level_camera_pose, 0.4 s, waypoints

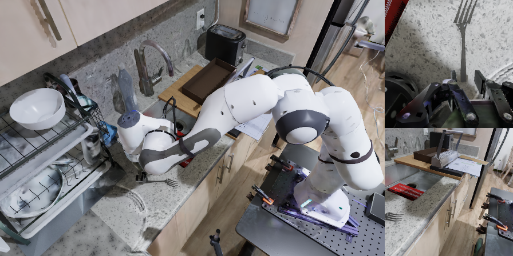R -188 864 471, 0 100 1, -5 1 -100, 35. Camera 1074, 0 77 64, 100 0 0
R453716368500600501495501400035

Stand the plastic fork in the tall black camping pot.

R453728367500600500499500400034
